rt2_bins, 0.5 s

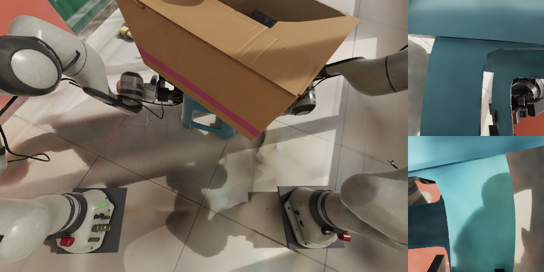R 453 -202 104, 1 98 -22, -7 -22 -97, 40. L 539 56 103, 0 -98 -22, -7 -22 97, 40. Camera 65 -1 812, 34 -2 -94, -1 -100 2

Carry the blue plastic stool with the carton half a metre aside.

0 126 79 128 128 128 128 255 126 79 128 128 128 128 255
